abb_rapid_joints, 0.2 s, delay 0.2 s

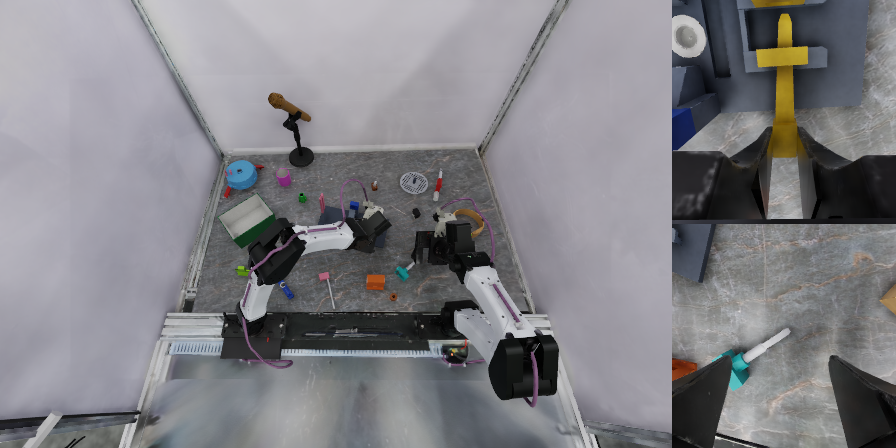R joints 5 50 27 -28 -10 8, 219 -248 84, 60 23 -77, 10 -97 -21, 85. L joints -57 117 79 -26 -20 -34, 278 -53 31, 51 -16 -85, -31 -95 -1, 18. Camera -173 0 971, 50 5 -87, 1 -100 -5
T_ROB_R: MoveAbsJ [5.3,49.8,26.7,-27.8,-9.7,7.6], vmax, fine, tool0;
T_ROB_R: g_MoveTo 84.6;
T_ROB_L: MoveAbsJ [-57.0,117.5,79.4,-26.0,-20.2,-33.7], vmax, fine, tool0;
T_ROB_L: g_MoveTo 17.9;

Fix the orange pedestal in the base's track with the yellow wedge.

T_ROB_L: MoveAbsJ [-58.9,114.1,75.0,-27.0,-21.1,-36.3], vmax, fine, tool0;
T_ROB_L: g_MoveTo 0.0;
